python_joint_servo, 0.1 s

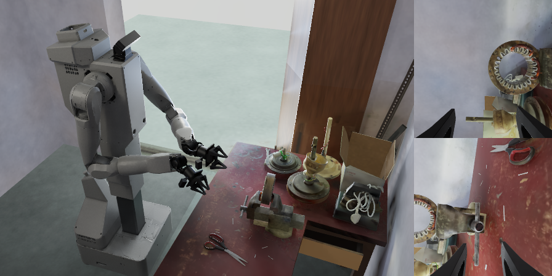R joints 7 -1 14 105 -65 32 -40, 581 -206 127, 83 -46 -33, -41 -11 -90, 35. L joints 32 11 -58 -93 -65 39 14, 665 -170 300, 95 -32 0, 0 -1 -100, 59. Torso joints -240. Base. Camera 989 -1490 1365, -25 79 -56, 95 30 0
right.servo_j([0.117, -0.022, 0.242, 1.834, -1.138, 0.559, -0.702])
right.gripper.move(0.035)
left.servo_j([0.566, 0.195, -1.005, -1.621, -1.137, 0.682, 0.236])
left.gripper.move(0.059)
torso.move(-0.240)
base.move(0.000, 0.000, 0.000)

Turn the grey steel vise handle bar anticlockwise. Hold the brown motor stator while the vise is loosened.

right.gripper.move(0.036)
left.gripper.move(0.060)
base.move(0.010, 0.000, 0.000)
